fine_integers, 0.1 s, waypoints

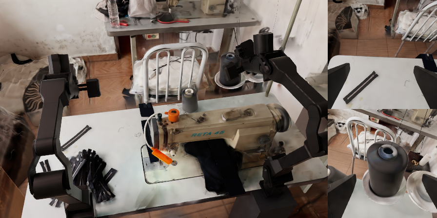R 376 -295 311, 86 5 -50, 19 -95 24, 86. L 354 323 280, 75 -3 -66, -2 -100 2, 86. Camera -409 143 895, 70 -13 -70, -18 -98 0
37641,-29455,31082,25938,4412,14999,8600,35438,32268,28038,28346,-194,12930,8555

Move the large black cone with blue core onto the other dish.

38516,-29394,30705,25955,4258,14974,8600,35444,32247,28069,28338,-200,12940,8555
